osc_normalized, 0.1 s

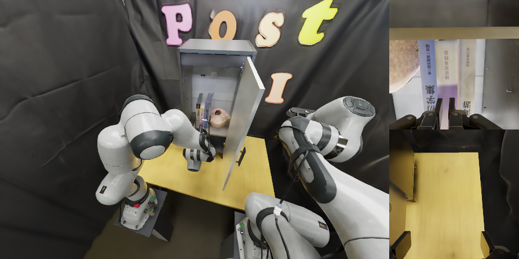R 348 -390 572, 47 0 -88, -1 -100 -1, 89. L 520 82 409, 99 9 11, -9 100 1, 12. Camera -192 -57 1061, 70 19 -69, 25 -97 0

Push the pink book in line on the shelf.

[0.000, 0.000, 0.000, 0.000, 0.000, 0.000, -1.00, 0.030, -0.003, 0.010, -0.001, 0.001, -0.010, 0.74]
